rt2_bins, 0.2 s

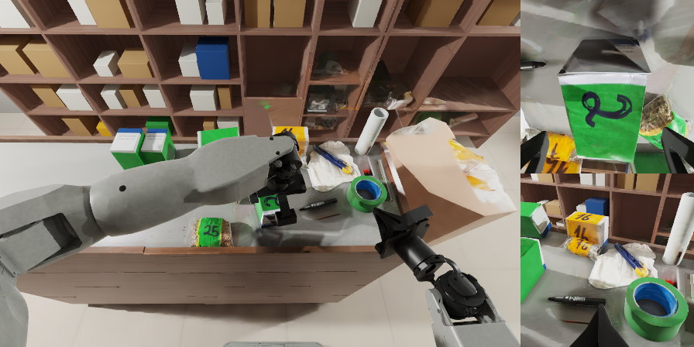R 426 -216 162, 90 34 -26, 36 -93 0, 0. L 494 26 134, 17 4 -98, -21 98 0, 89. Base. Camera 158 60 719, 56 0 -83, 0 -100 0

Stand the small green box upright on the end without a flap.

0 128 128 128 128 128 128 255 130 129 129 128 127 129 2 128 128 128
